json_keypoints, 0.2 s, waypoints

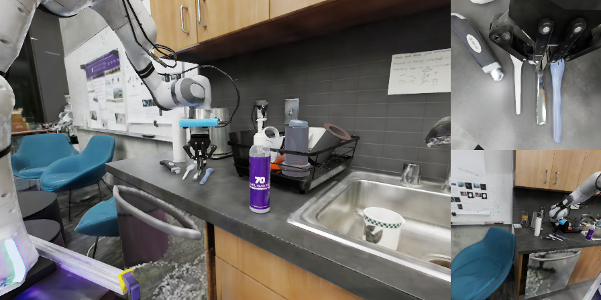R 531 -169 19, -23 -8 -97, 32 -95 0, 12. Camera -172 -570 240, 90 38 -19, 38 -92 -3
{"arm": {"points": [559.1, -159.5, 135.2, 526.3, -154.0, 18.8, 536.4, -184.1, 18.8]}}

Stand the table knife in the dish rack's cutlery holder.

{"arm": {"points": [551.2, -161.3, 211.6, 535.1, -165.6, 92.4, 539.5, -185.0, 94.2]}}
